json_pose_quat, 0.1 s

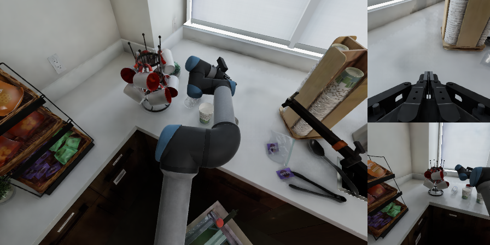R 664 -606 185, -33 -79 -52, -93 38 1, 1. Camera 147 4 817, 52 -30 -80, -49 -87 0
{"arm": {"position": [0.664, -0.606, 0.185], "rotation": [0.407, 0.487, -0.724, 0.270], "gripper": 0.001}}

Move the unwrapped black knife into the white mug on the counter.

{"arm": {"position": [0.665, -0.600, 0.160], "rotation": [0.408, 0.488, -0.723, 0.267], "gripper": 0.000}}
